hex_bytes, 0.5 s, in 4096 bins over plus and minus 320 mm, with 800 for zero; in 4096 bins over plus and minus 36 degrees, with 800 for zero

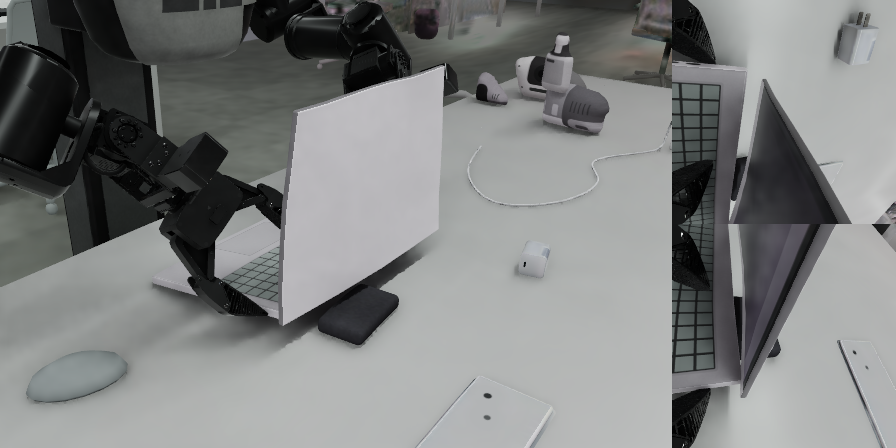R -42 390 658, 71 70 9, -45 55 -70, 92. L 95 390 847, 14 69 -71, -53 -56 -64, 92. Camera 443, 1 43 90, 100 -3 0

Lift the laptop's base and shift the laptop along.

83B84282B7E67E182F0028367BF82E8237CA7D5000
